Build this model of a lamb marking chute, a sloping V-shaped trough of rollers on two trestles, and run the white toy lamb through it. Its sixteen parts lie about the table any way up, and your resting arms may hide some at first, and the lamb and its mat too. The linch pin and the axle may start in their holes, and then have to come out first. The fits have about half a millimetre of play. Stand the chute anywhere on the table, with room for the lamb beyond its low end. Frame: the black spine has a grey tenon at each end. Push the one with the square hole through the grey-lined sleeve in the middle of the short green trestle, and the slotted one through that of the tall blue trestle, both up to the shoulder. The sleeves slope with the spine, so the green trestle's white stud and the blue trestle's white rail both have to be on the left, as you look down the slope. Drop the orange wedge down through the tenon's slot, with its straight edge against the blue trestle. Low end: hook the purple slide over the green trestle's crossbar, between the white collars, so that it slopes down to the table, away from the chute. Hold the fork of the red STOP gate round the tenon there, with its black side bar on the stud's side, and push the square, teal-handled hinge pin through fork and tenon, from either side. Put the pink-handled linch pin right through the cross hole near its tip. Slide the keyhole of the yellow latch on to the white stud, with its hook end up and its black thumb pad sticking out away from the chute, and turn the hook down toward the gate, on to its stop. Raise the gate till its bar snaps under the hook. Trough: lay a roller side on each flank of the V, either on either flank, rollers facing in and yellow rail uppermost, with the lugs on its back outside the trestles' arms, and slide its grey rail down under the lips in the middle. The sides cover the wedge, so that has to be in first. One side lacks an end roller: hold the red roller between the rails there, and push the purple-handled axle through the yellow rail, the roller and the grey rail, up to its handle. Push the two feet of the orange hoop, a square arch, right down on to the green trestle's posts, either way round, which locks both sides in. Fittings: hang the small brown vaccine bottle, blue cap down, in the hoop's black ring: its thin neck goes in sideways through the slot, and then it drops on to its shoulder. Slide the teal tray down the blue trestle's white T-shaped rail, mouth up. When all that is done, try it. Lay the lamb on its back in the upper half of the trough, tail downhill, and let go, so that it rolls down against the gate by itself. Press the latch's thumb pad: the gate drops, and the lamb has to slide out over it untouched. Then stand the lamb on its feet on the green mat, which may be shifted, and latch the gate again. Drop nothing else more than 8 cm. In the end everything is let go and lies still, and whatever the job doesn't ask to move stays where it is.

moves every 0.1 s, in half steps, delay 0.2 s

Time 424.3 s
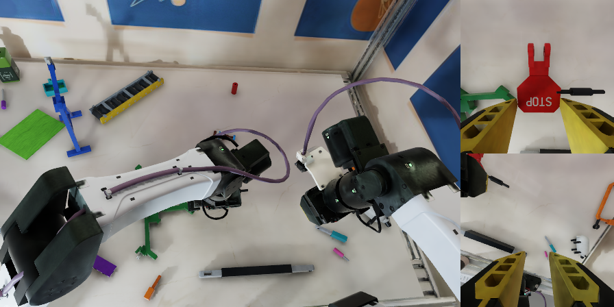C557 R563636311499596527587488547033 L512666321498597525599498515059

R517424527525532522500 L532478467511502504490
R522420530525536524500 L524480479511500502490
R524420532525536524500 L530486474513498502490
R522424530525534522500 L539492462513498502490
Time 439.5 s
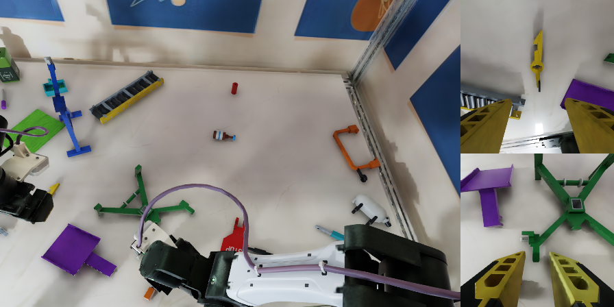C557 R480672292447575539558499581033 L412662311500600501597500477076

R496502499
R495500497
R496502499
R497502496
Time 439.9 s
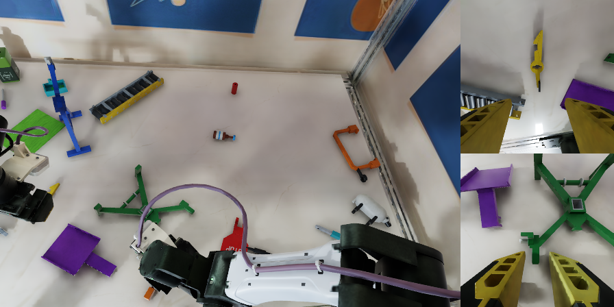C557 R480673292446575539558499581033 L412662311500600501597500477076

R497502496
R497500496
hold
hold
hold
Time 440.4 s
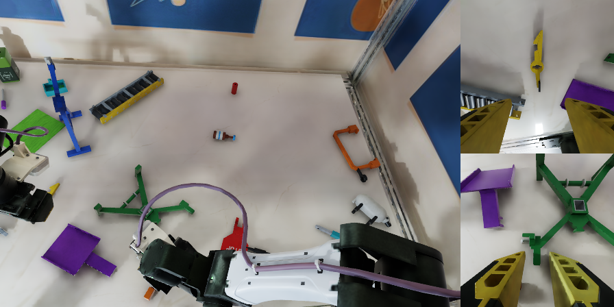C557 R479673292445575538557500582033 L412662311500600501597500477076

R502502500500500498467
R502502500500500498467
R502502500500500498487
R502502500500500500491
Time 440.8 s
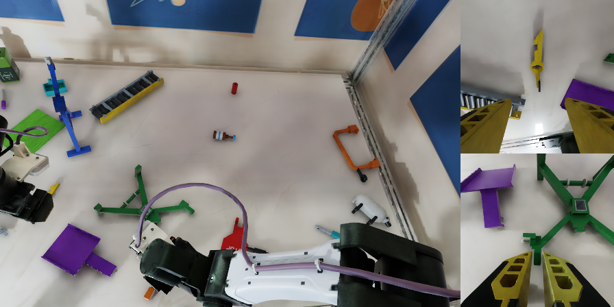C557 R479673292445575537557500582010 L412662311500600501597500477076

R502502502500500498491
R502502500500500498491
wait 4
L500516502500498498460
L500530502500498498460
L500540502500498498471
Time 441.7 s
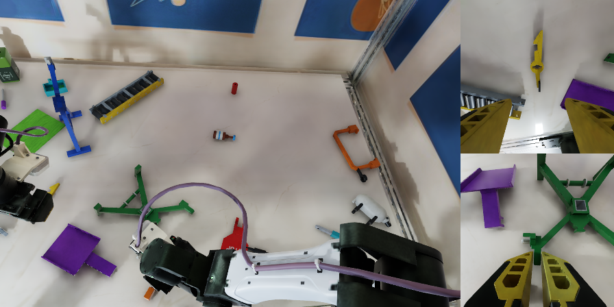C557 R479673292445575537556500583010 L412662312499600502597501477046

L503540495498498498491
L504540487
L506536487
L505538485493498497500
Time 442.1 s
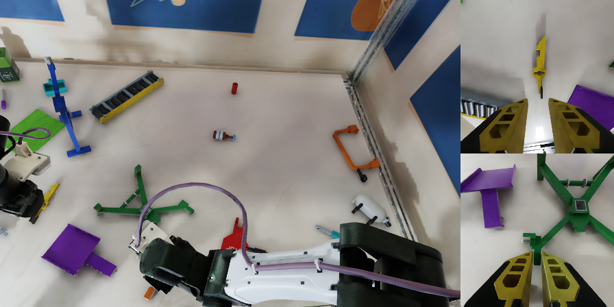C557 R479673292445575537556500583010 L411665313499600503597502477028

L505538483493498497500
L505536483493500497500
L506534480491500498500
L506532480491500498500
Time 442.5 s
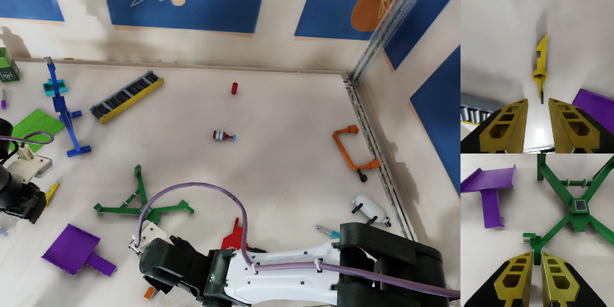C557 R479673292445575537556500583010 L411668313499600503597502477028

L506528478491498498500
L506524478491498498500
L506520480493500497500
L506518480493500497500
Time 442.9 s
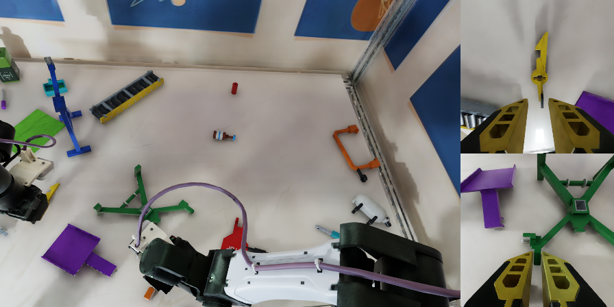C557 R479673292445575537556500583010 L411669313499600503597501477028

L506518480491500498500
L506518478491498498500
L505516483493498497500
L504510487
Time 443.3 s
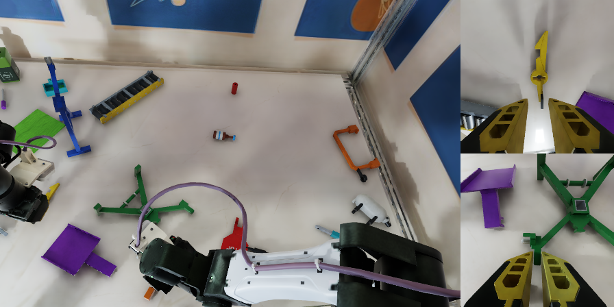C557 R479673292445575537556500583010 L411671312500600502597501477028

L503504495
hold
hold
L502500502500500498472
